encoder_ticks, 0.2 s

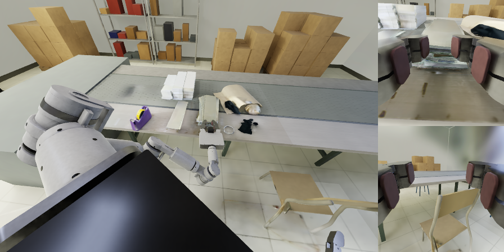R joints 61 -115 103 89 -39 44 -165, 457 -411 166, 99 2 13, 2 -100 1, 101. L joints 50 90 4 -53 25 97 -124, 706 404 68, 77 61 -18, 62 -78 0, 51. Torso joints 343. Base. Head 42 46. Camera 46 40 782, 52 46 -72, 67 -74 2
2739,737,3215,3059,1602,2553,167,101,2613,3071,2095,1444,2336,3153,639,51,343,0,0,2048,2524,2570

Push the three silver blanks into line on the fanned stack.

2739,737,3215,3059,1602,2553,167,101,2613,3071,2095,1443,2336,3155,639,56,343,0,0,2048,2524,2570
